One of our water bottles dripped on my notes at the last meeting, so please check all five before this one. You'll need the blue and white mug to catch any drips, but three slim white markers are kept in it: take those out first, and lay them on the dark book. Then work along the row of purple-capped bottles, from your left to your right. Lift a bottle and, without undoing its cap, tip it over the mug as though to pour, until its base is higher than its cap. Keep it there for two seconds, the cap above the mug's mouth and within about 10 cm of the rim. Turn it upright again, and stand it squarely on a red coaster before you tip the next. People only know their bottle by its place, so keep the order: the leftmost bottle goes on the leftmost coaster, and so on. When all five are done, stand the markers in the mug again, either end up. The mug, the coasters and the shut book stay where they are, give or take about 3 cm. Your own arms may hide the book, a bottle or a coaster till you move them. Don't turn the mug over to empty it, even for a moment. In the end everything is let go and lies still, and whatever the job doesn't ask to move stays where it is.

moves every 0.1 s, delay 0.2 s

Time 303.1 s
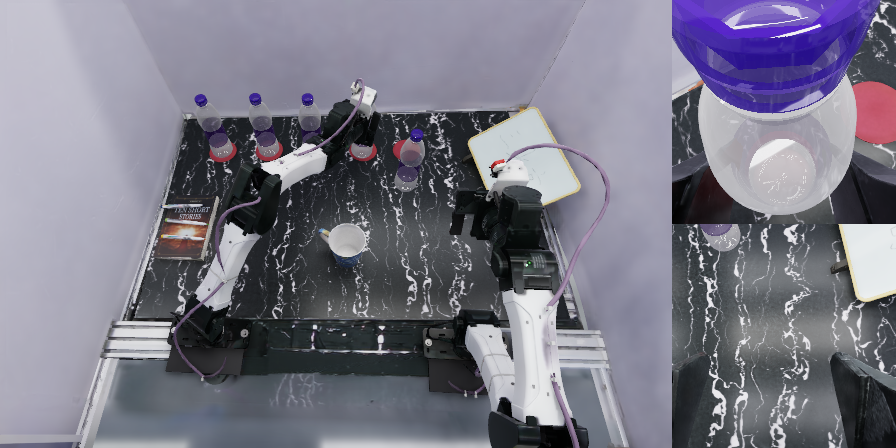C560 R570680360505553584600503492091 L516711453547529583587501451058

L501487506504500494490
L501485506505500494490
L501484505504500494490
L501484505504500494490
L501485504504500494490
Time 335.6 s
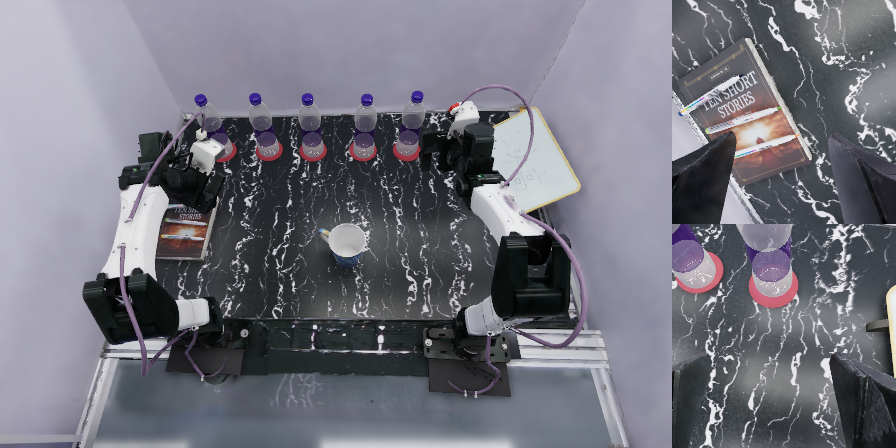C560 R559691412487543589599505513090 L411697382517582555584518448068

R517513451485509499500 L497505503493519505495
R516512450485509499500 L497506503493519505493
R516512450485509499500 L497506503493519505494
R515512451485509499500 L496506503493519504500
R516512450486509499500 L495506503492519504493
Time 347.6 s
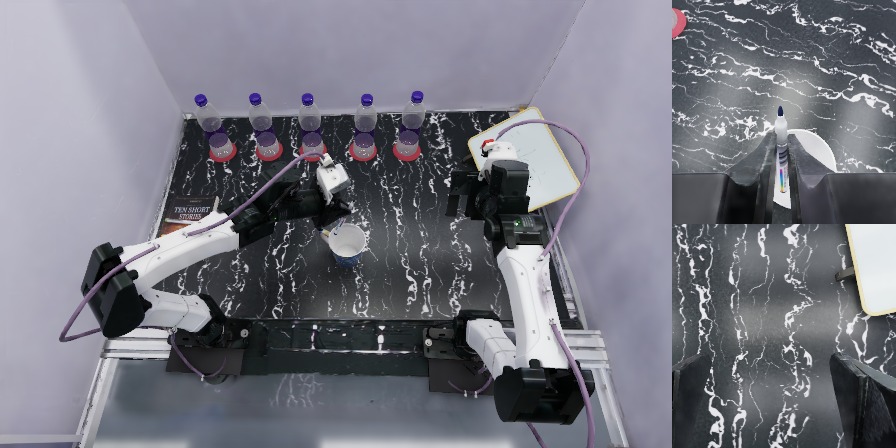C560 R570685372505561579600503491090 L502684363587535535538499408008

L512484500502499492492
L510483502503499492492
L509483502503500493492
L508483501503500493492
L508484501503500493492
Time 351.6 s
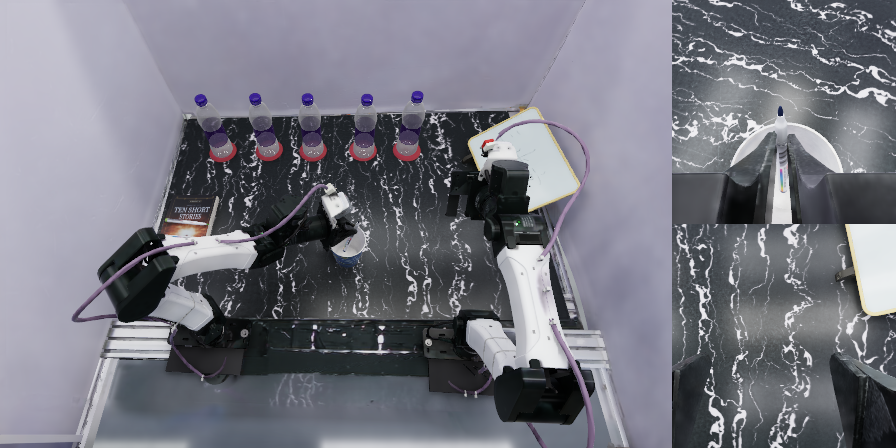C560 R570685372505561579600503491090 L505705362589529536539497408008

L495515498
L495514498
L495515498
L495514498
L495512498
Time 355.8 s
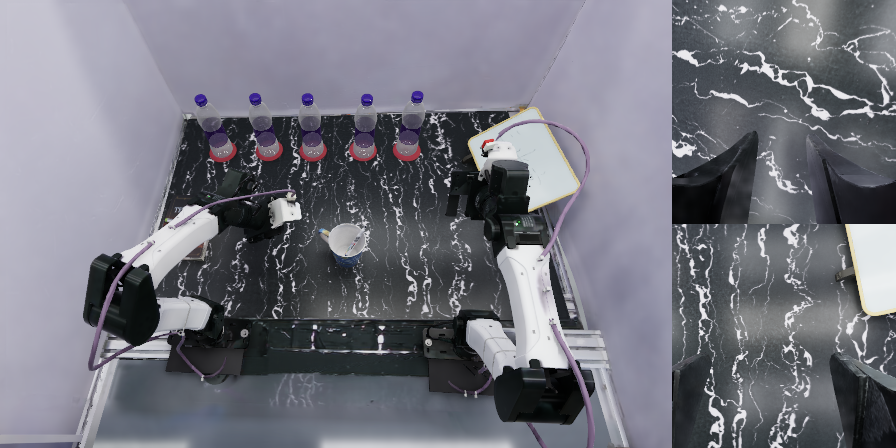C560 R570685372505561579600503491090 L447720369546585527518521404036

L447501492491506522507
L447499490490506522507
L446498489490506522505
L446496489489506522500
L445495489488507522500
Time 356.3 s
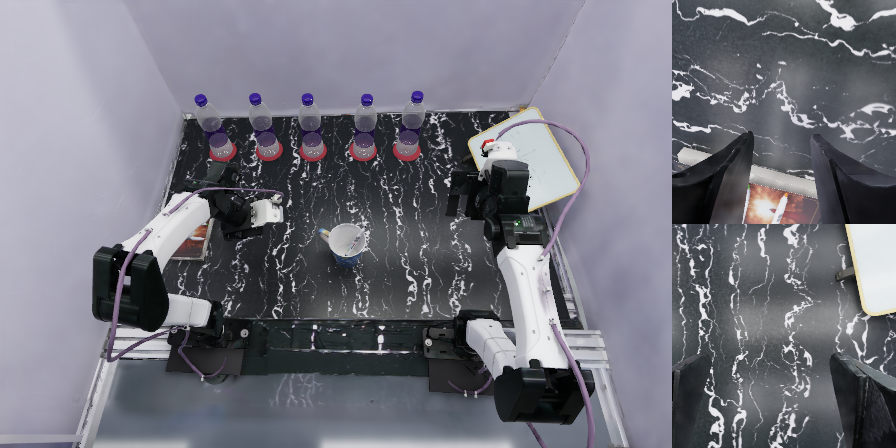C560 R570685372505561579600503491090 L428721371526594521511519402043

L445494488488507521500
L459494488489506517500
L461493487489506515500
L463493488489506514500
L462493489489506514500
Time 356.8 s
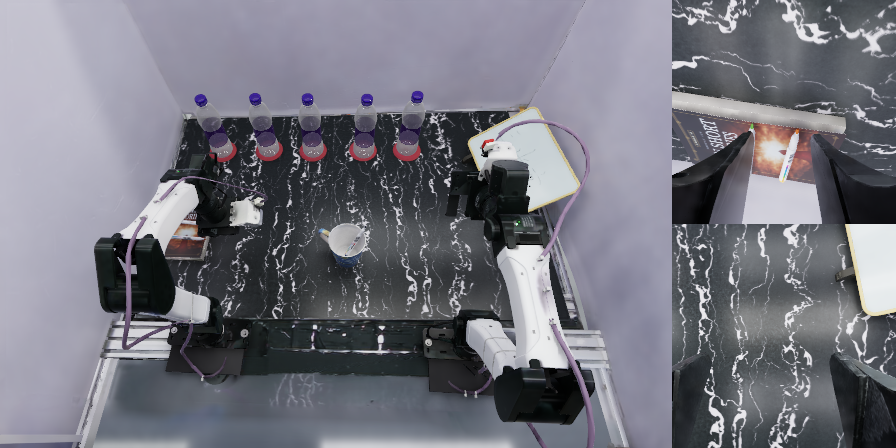C560 R570685372505561579600503491090 L411720371508599514503514401043

L465493489490505513500
L472493489490505511500
L480492489491504509500
L482492490491503507500
L485493489492503506500
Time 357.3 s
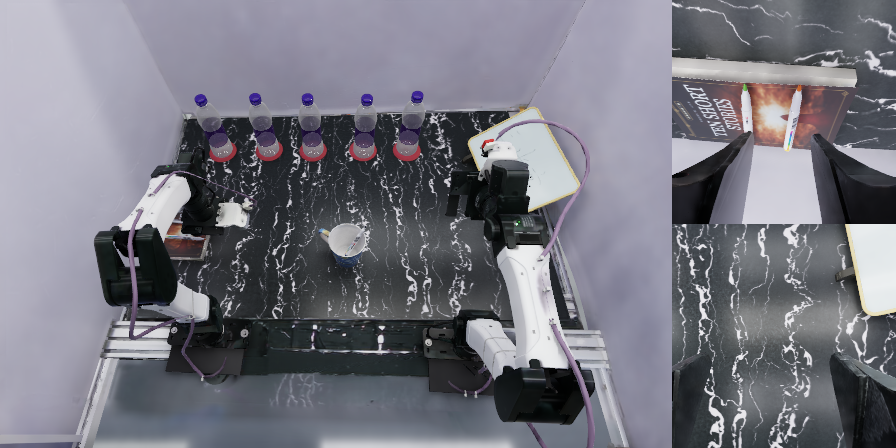C560 R570685372505561579600503491090 L400719372496600509498509400043

L485493489492502506500
L487494488492502506500
L487494489492502505500
L487494489492502505500
L489493489492501504500
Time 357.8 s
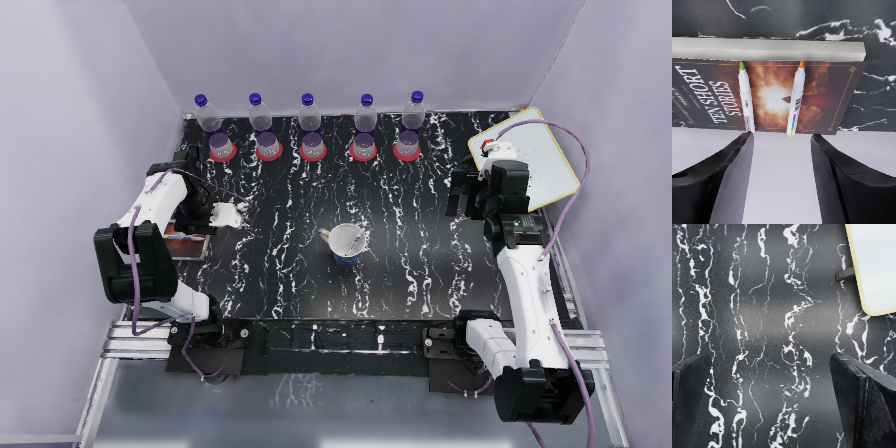C560 R570685372505561579600503491090 L396719372492599508495508400043

L492493489492501504500
L496494489493501503500
L497494488493501502500
L497495488493500502500
L497495488493500502500
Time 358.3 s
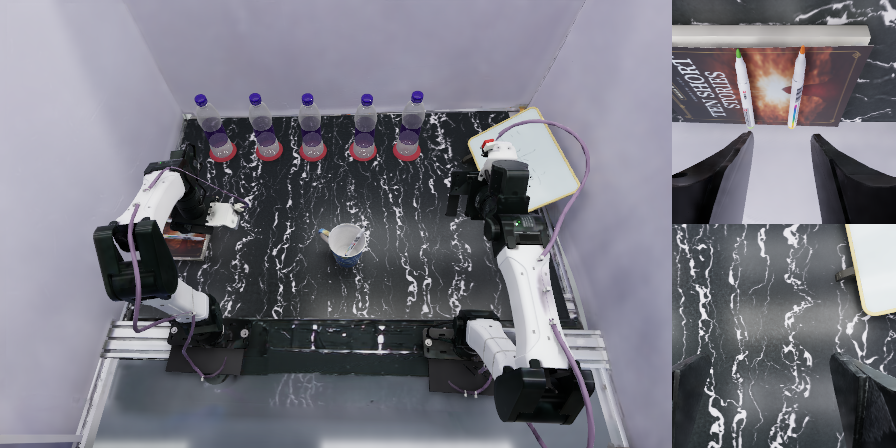C560 R570685372505561579600503491090 L394718373490599507494506400043

L498496489494500502500
L499498489494500501500
L500499491496500500500
L501499494
L501500498
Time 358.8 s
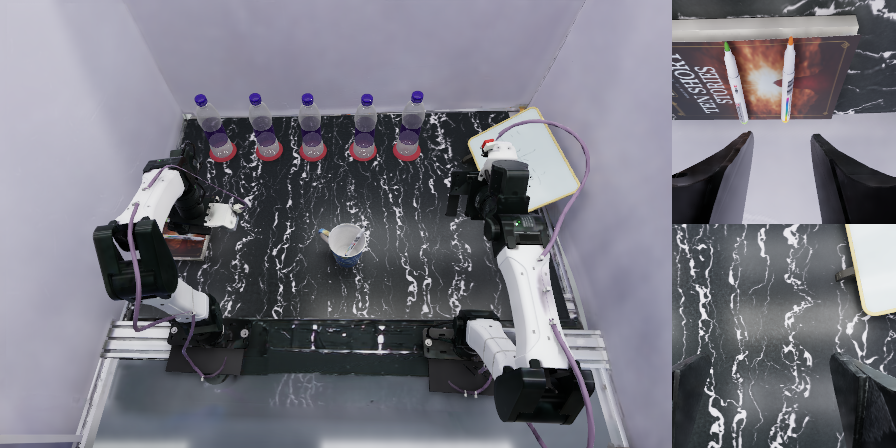C560 R570685372505561579600503491090 L393717370488599502494501400043

hold
hold
hold
L501506502501501500492
L502512502501501500492
L503522501500502500488
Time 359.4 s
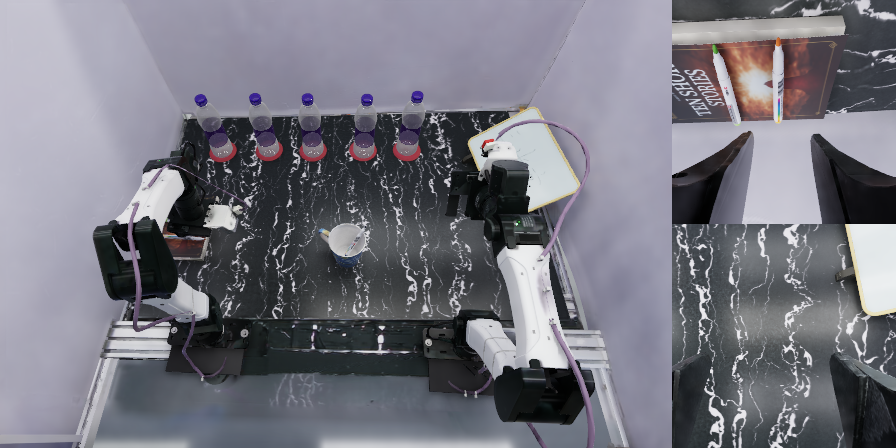C560 R570685372505561579600503491090 L393717369488599501494500400041

L504529500500502500494
L504530499
L504526501
L503522503
L503521502
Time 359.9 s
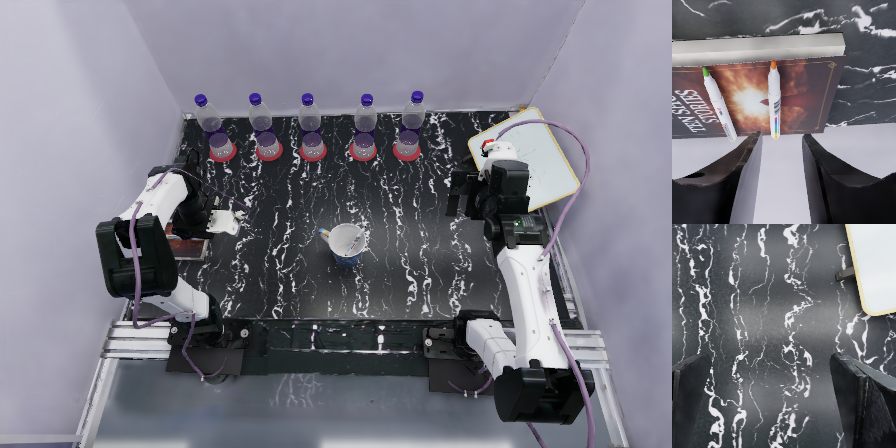C560 R570685372505561579600503491090 L393723369488599500493499400030

L502517501
L502515500
L502514500
L502516499
L502517498
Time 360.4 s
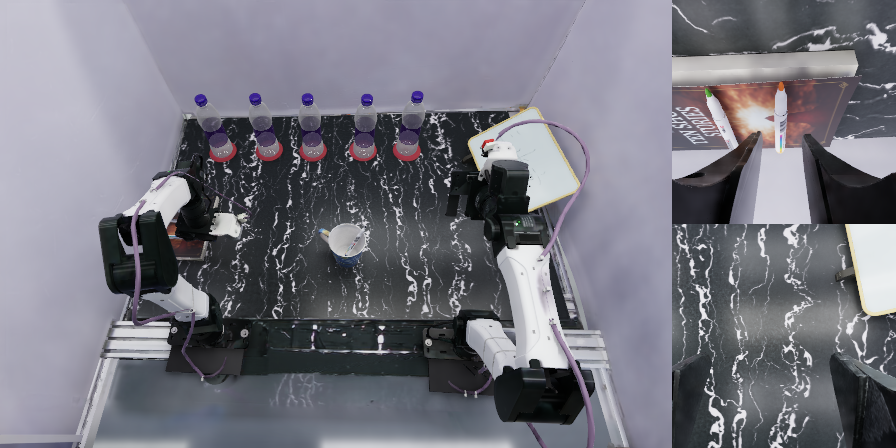C560 R570685372505561579600503491090 L394727370488599502493501400030

L502517497
L502514497
L502511497
L502509498
L502508498
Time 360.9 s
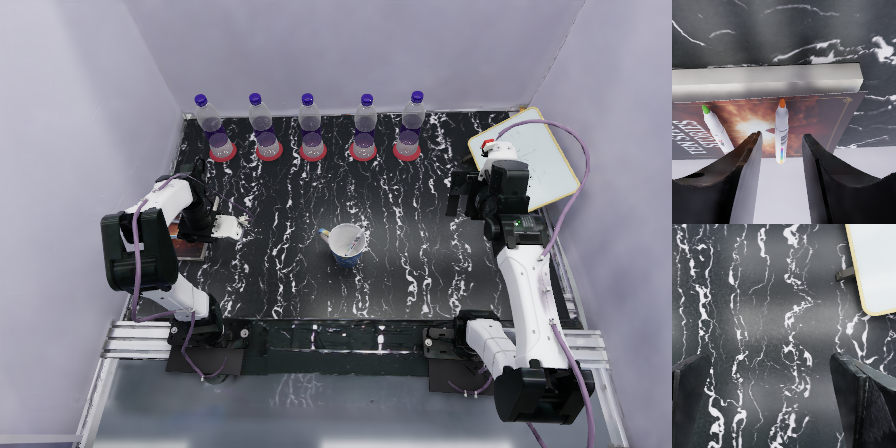C560 R570685372505561579600503491090 L394730370488599502493501400030

L502508497
L502507497
L502504498
hold
hold
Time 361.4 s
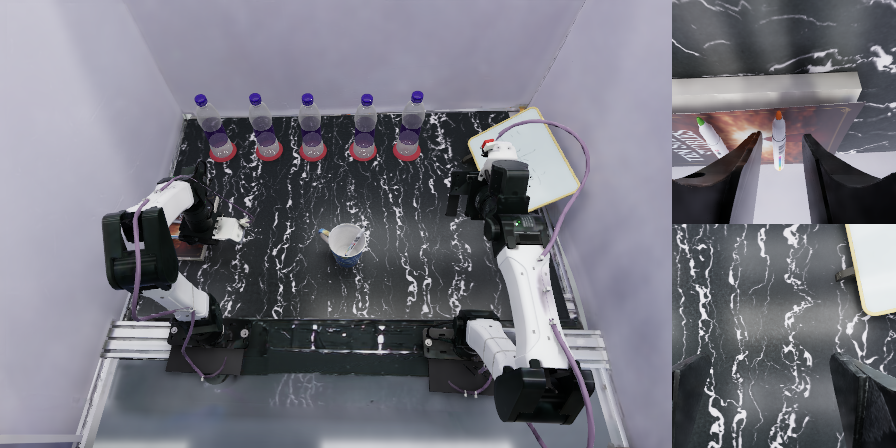C560 R570685372505561579600503491090 L394732369488599501492500400030

hold
hold
hold
L500500499499501500469
L500500499499501500469
L500500499499501500481
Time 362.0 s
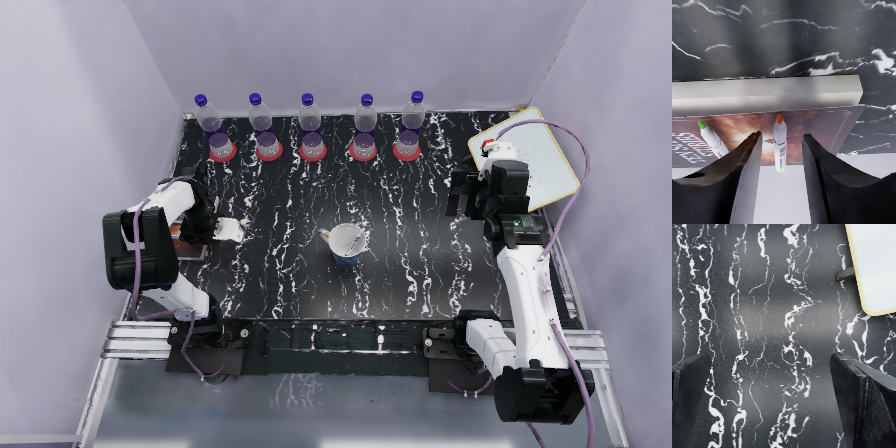C560 R570685372505561579600503491090 L394732370488599501492500400019

L500500499499500500492
L500500499500500500492
L500500499500500500492
L500485500
L500470499
L517458500503497494492
L534449503507494489492
L548457500508493484492
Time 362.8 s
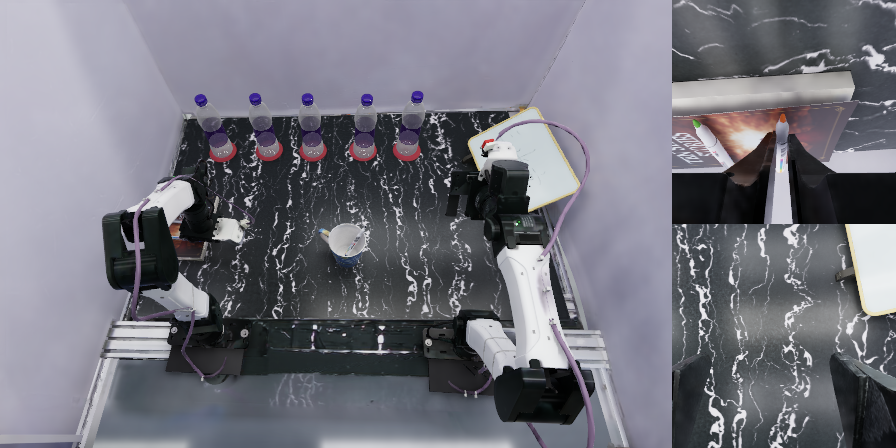C560 R570685372505561579600503491090 L394728369488599500491499400009

L553469495506492482492
L552479492505492481492
L540485495504492484492
L541483498505492484492
L543482499506492483492
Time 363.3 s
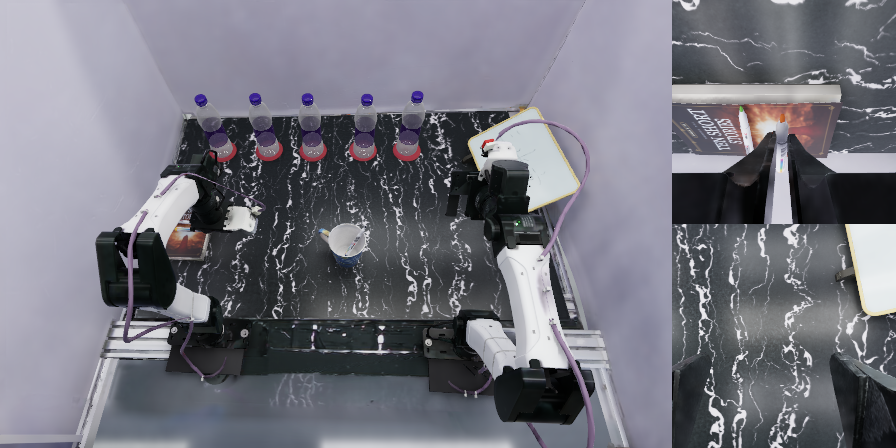C560 R570685372505561579600503491090 L411718369503600507493507401009

L550480500506493481492
L541481501506493483492
L542479502506492483492
L545478503507492482492
L552475504508493480492
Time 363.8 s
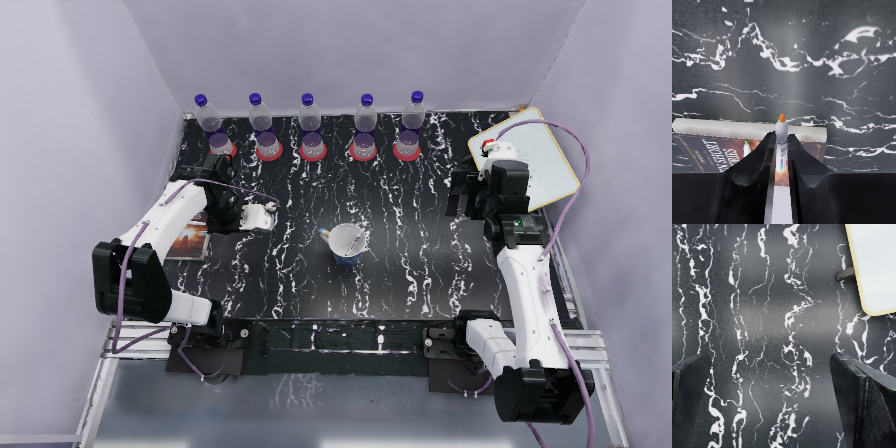C560 R570685372505561579600503491090 L424716366516598510498510401009

L544477507508493481492
L544475509508493480492
L546474509508493479492
L553470508509494478492
L546471509508494480492
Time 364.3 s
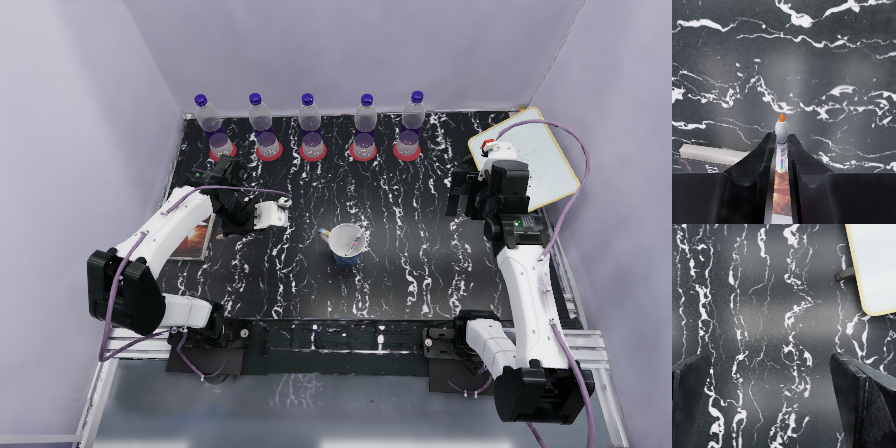C560 R570685372505561579600503491090 L438713364529595514504514401009

L546469509508494479492
L547467510507493478492
L553463509508494476492
L546464510508495478492
L554456510508494474492
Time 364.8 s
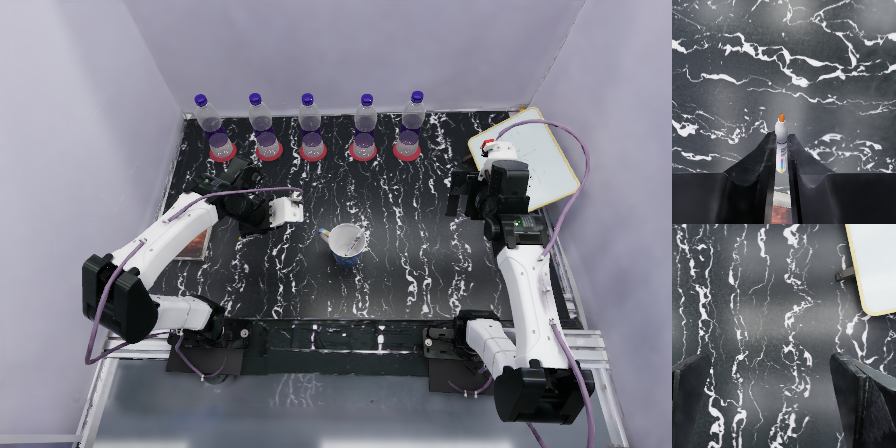C560 R570685372505561579600503491090 L452708363543588519510516402009

L563448510508493471492
L555452509508494474492
L560444508508494472492
L562440508507492470492
L553445508506494474492
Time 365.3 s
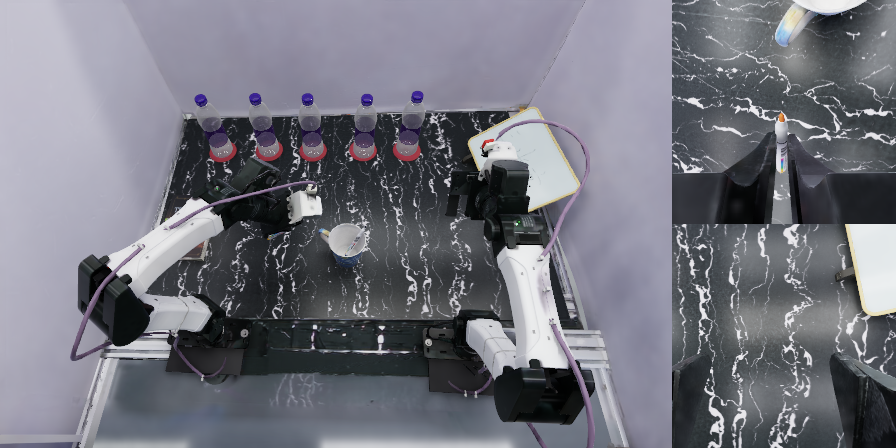C560 R570685372505561579600503491090 L468702362557578524517518403009

L551447508506494475492
L545451510504492477492
L550450508503493477492
L544454508504494479492
L542458508503494480492
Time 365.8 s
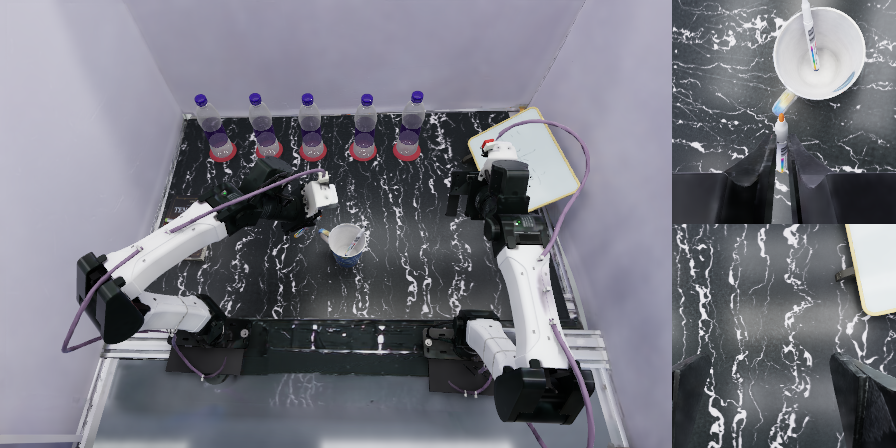C560 R570685372505561579600503491090 L484692360570566527524514404009

L538462508502493481492
L539464506502494482492
L537464506502495483492
L532464507503495483492
L525464509504495485492
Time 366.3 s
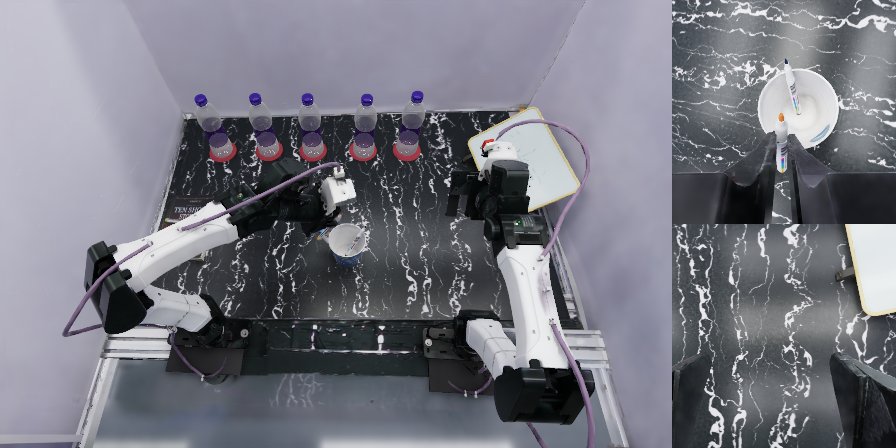C560 R570685372505561579600503491090 L495689358575560528529509405009

L523466508504496486492
L521469508504496487492
L522470507503497487492
L522471506503497487492
L522471506503497487492
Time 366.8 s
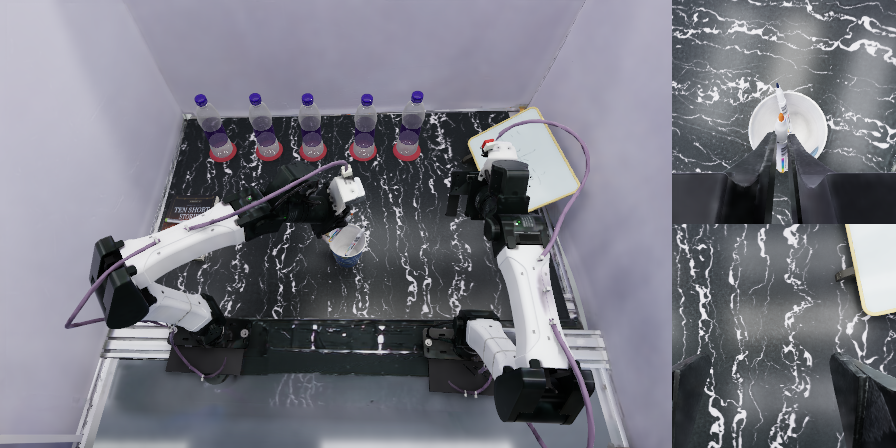C560 R570685372505561579600503491090 L500688357577557530532507405009

L522471506503498487492
L519471507504498487492
L516471508504498488492
L514470508504498488492
L513472507504498489492
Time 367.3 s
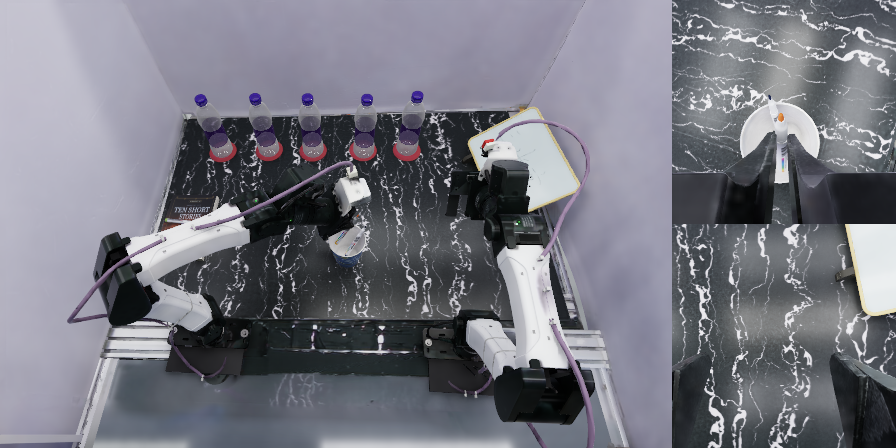C560 R570685372505561579600503491090 L503688357578555530533505406009

L512472507504498489492
L512473507504499490492
L511474507504499491492
L509478505503499492492
L505485504502500495492
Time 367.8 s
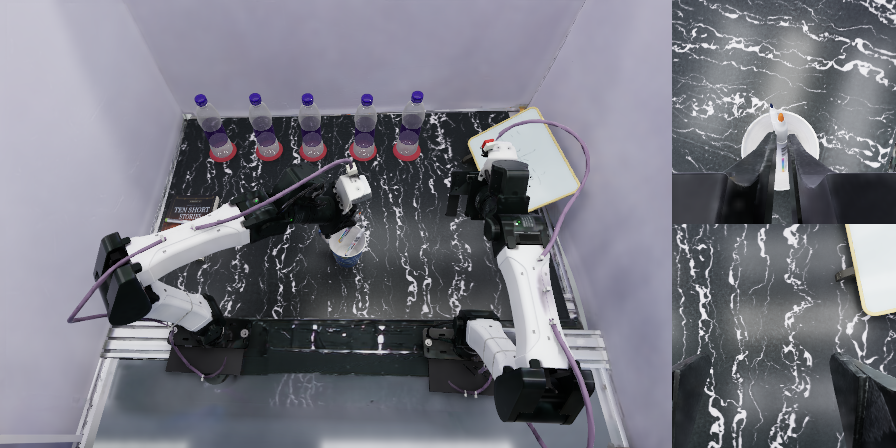C560 R570685372505561579600503491090 L505685358580551532534505406009

L502495501
hold
hold
hold
hold
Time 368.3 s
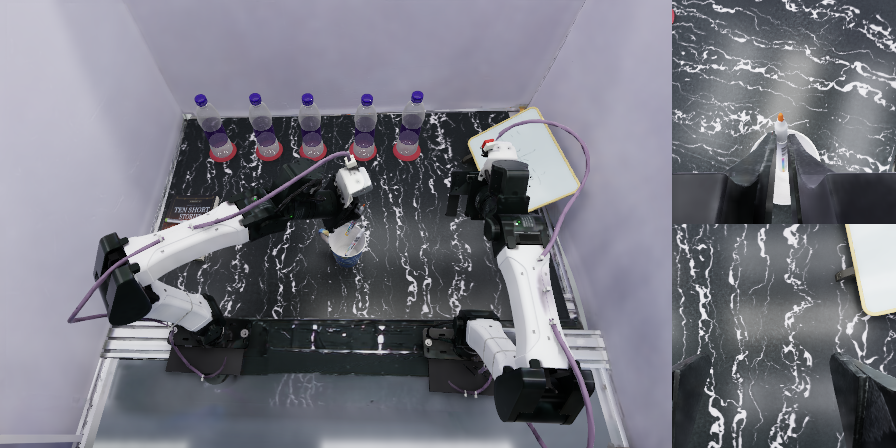C560 R570685372505561579600503491090 L507681359582547533535505406009

L498508499
L498516499
L497531499
L495547498
L494542497
L495536498
L498529500
L497535500
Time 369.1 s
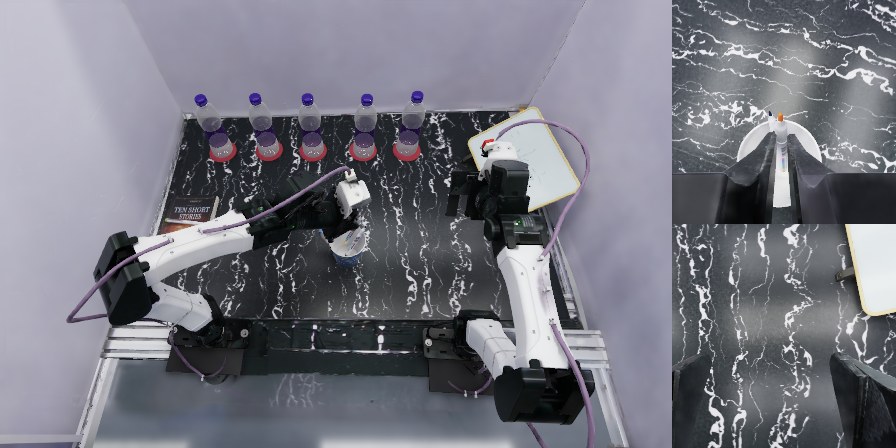C560 R570685372505561579600503491090 L506692358581548532534505406009

L495538500
L496534500
L496531500
L496524500
L496522500
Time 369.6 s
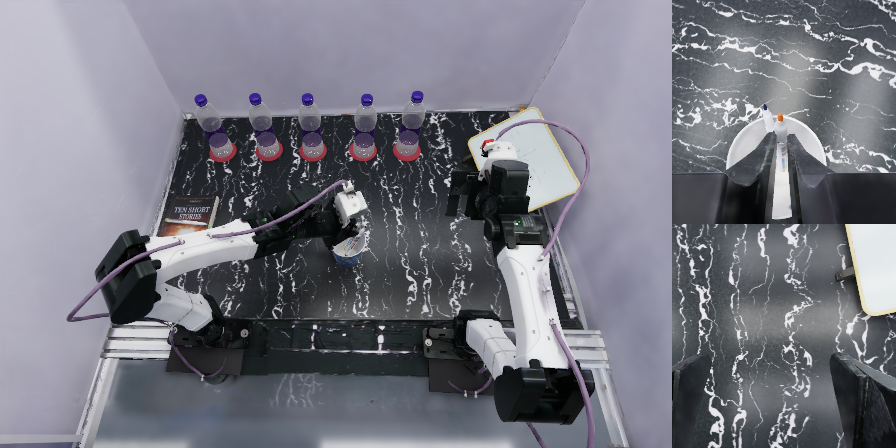C560 R570685372505561579600503491090 L506701358582546533535505406009

L496522500
L495523498
L493526498
L493525498
L493523498
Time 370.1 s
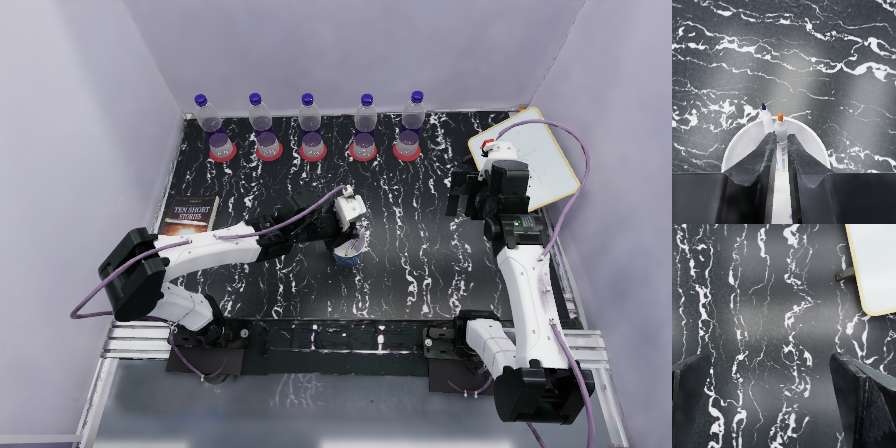C560 R570685372505561579600503491090 L506704359583545533535505406009

L493523497
L493523497
L493521497
L493520498499500503492
L493518497499500503516
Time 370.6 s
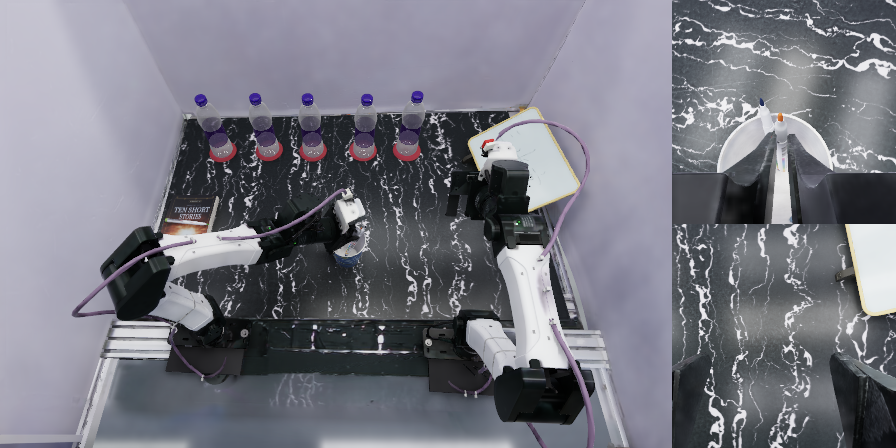C560 R570685372505561579600503491090 L506707359583544533535505406009

L493517497499500503516
L493517497499500504514
L493517497499500504500
L493515498499500504500
L495510499
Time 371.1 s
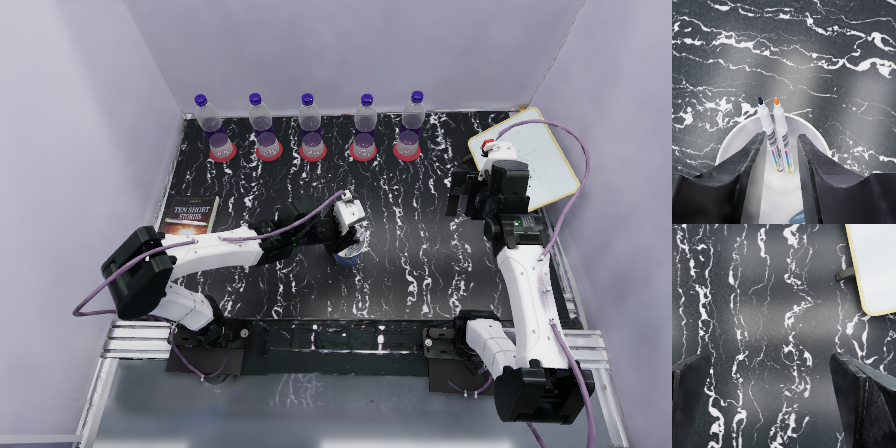C560 R570685372505561579600503491090 L506709358583545533535505406023

L498504500
L499501501
hold
hold
hold
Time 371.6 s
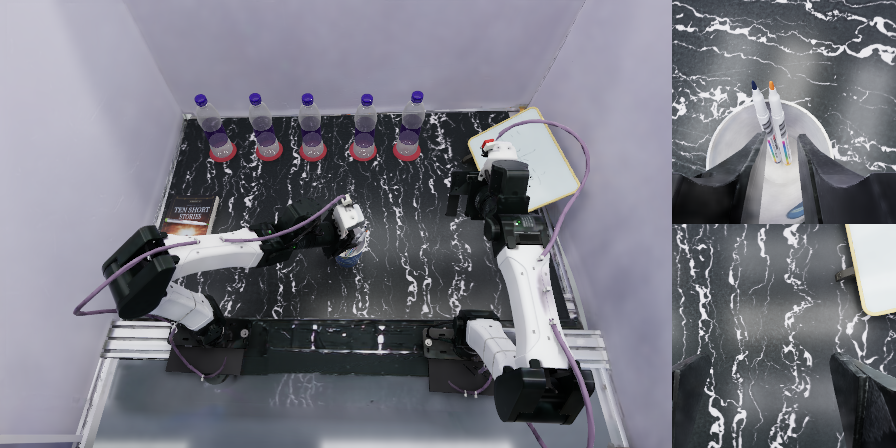C560 R570685372505561579600503491090 L505711358582547532534505406023

hold
L496490499
L492479498
L483471498501501503500
L477460500503503505500
L470469505503505508500
L464485506502507512500
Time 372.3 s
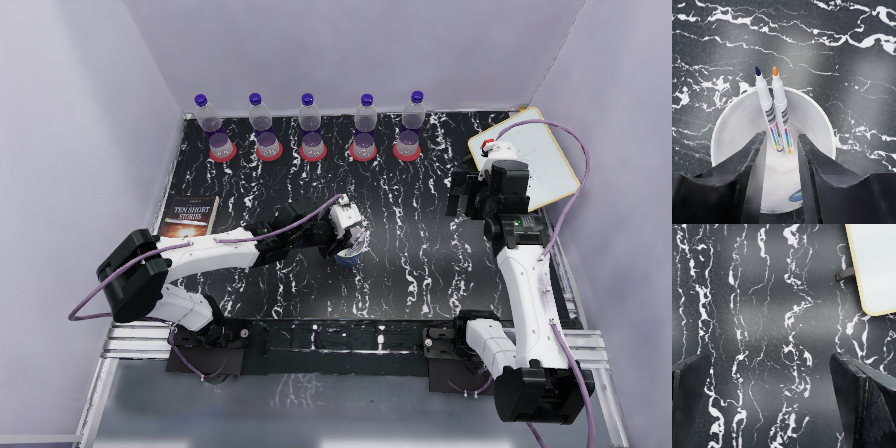C560 R570685372505561579600503491090 L500708358580549534535507407023

L458506505500508516500
L469510498498508513500
L471507497499508512500
L470502499499509511500
L464502503500508512500
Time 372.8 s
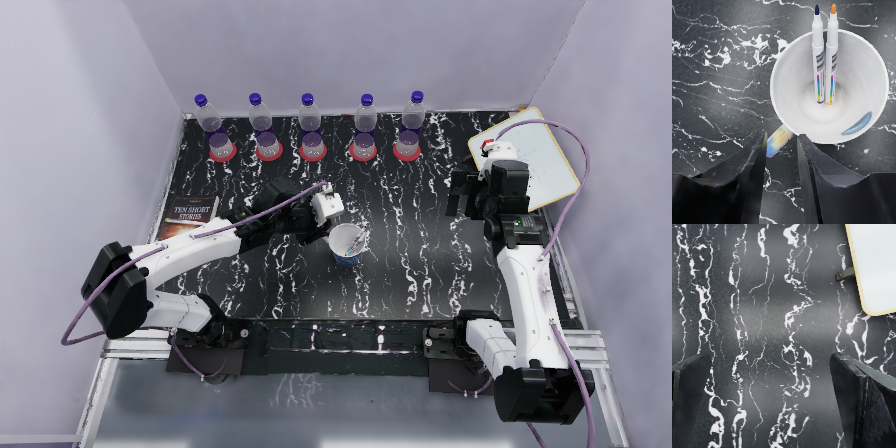C560 R570685372505561579600503491090 L486708364572561533532514406023

L472498503500507509500
L472499500499508510505
L471499499499509511505
L465501501498508512500
L460503503497507514500
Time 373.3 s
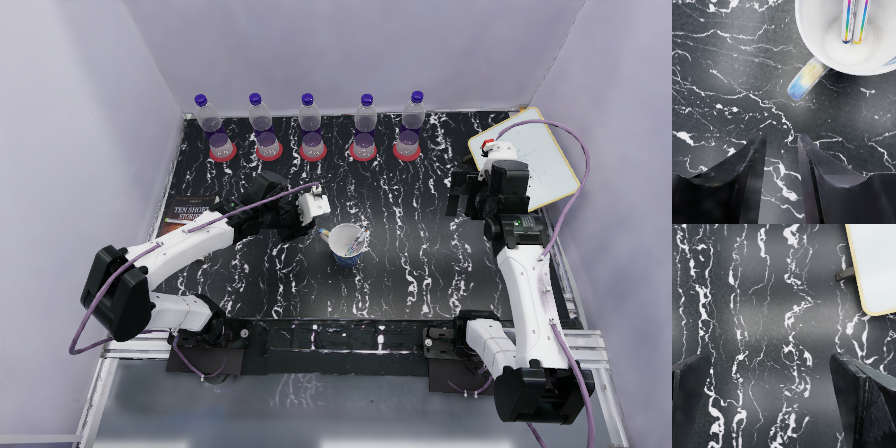C560 R570685372505561579600503491090 L473712367563571530525518405027

L459506501496508516500
L461506499495509516500
L459506499495509517508
L456505499494509517508
L455504500495508518506
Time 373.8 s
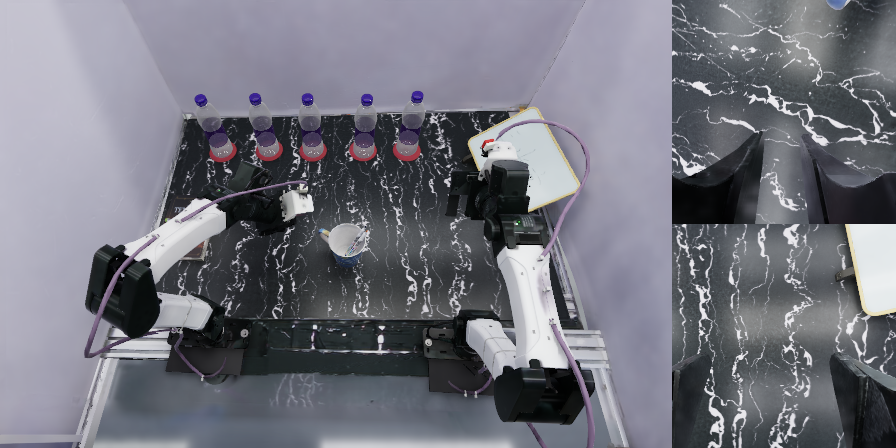C560 R570685372505561579600503491090 L456715371550582527519520404030

L453503500494508518500
L453502500494508519500
L452500500494508519500
L452499500494508519507
L451498499493508518507
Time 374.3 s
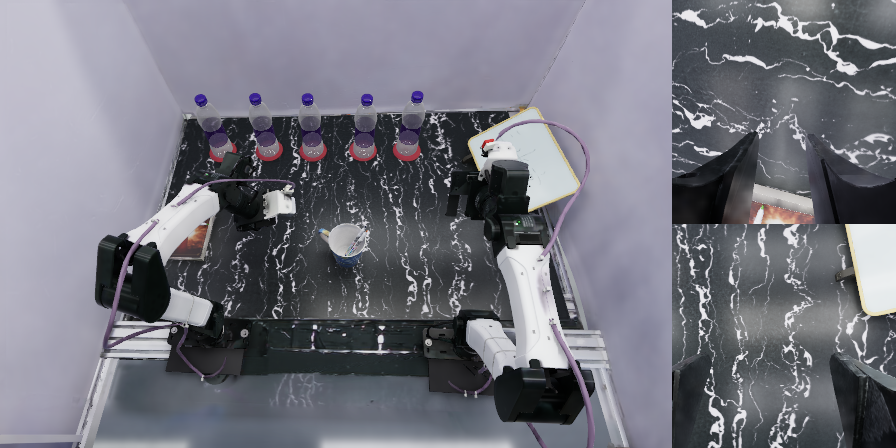C560 R570685372505561579600503491090 L438718375532592521510519402035

L451498500492508518505
L465497498493507513500
L465496497493507513500
L463495497493508513500
L456494500492508515500
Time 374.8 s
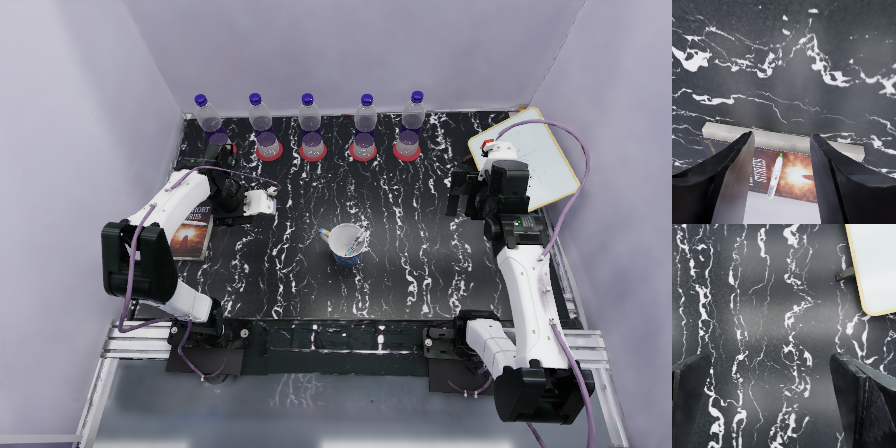C560 R570685372505561579600503491090 L421719378515598516501516401042

L464495499493506512500
L467495498492507512500
L470494497492507511500
L470493498492506510500
L471494497492505509500
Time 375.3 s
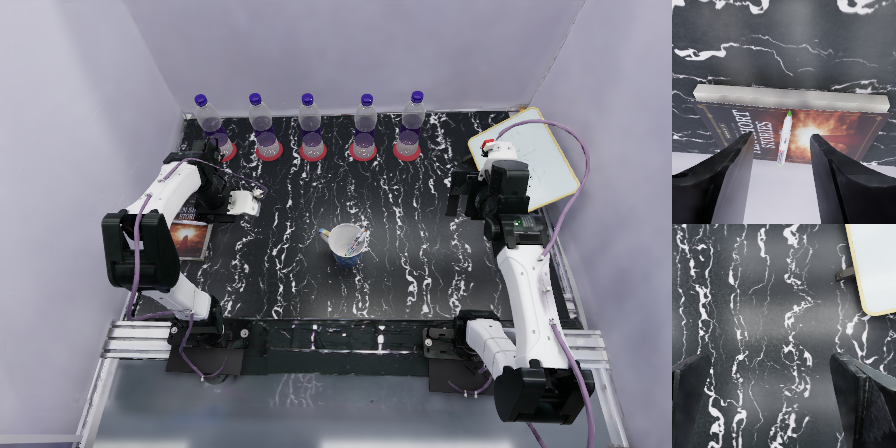C560 R570685372505561579600503491090 L408719381502599511493511401042

L476494495493505508500
L484494494494505506500
L488494494494504504500
L490494494494503503500
L490494495494503503500
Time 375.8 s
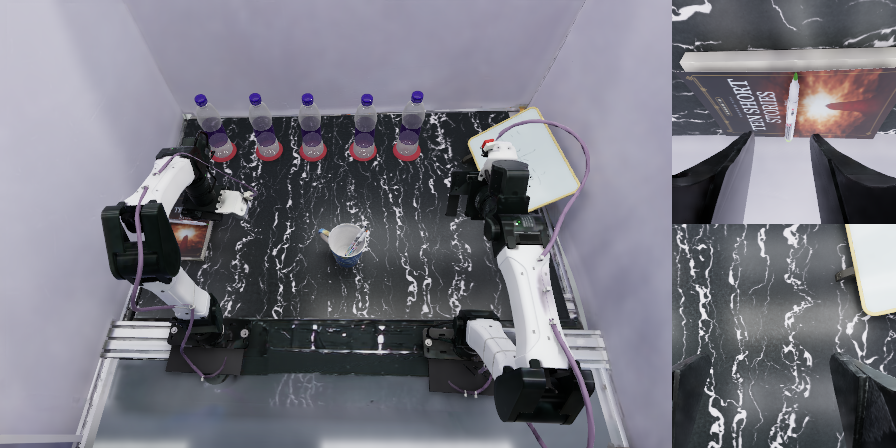C560 R570685372505561579600503491090 L399718383493599509488508401042

L490494494494502503500
L490494494494502503500
L490494494494502503500
L493494493494502502500
L497494492494502501500
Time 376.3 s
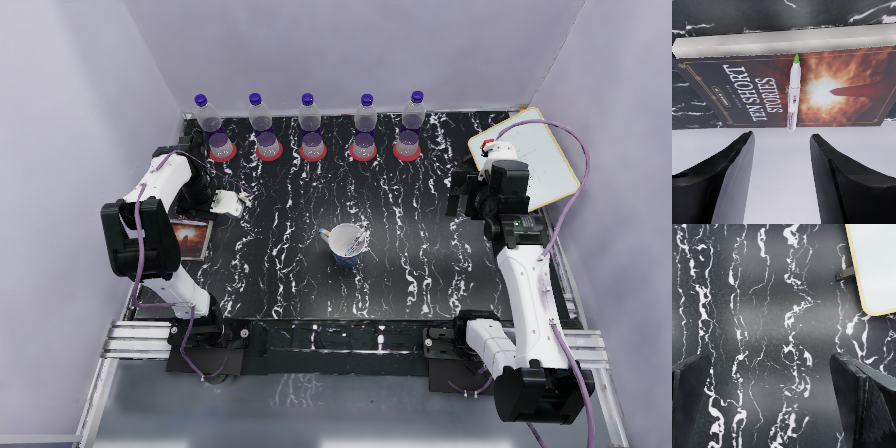C560 R570685372505561579600503491090 L395718384489599507486505401042

L499494492495501501500
L500494492495501500500
L501495491495501500500
L501495492495501500500
L501496492496500500500
